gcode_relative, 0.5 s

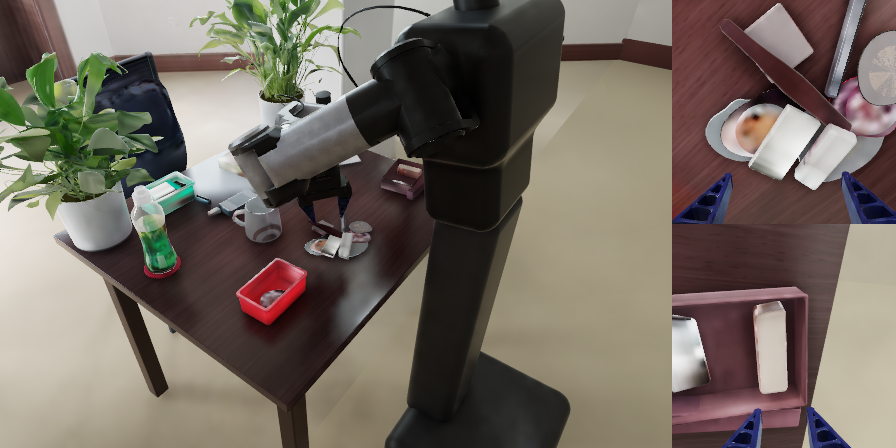R 281 -357 103, 2 -17 -98, 13 -98 17, 28. L 286 63 94, 1 -14 -99, -64 -76 10, 67. Camera -315 841 843, 47 -63 -62, -81 -59 0

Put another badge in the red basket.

T1 G91 G1 X0.0 Y0.0 Z0.0 A0.0 B0.0 C0.0 S27.0
T2 G91 G1 X-28.6 Y-89.5 Z23.2 A6.3 B0.3 C-19.2 S66.4
